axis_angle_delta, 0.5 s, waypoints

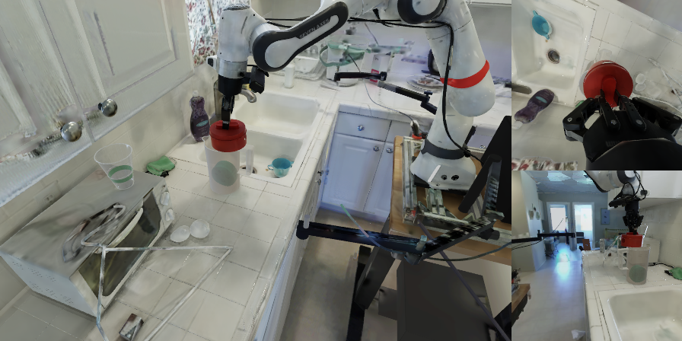R 699 258 290, 13 4 -99, -28 96 0, 27. Camera 321 1041 780, 26 -74 -62, -94 -33 0

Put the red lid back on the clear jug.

position: 2.7 -0.6 1.4; rotation: 0.20 -0.93 0.31 2.1; gripper: 0.0
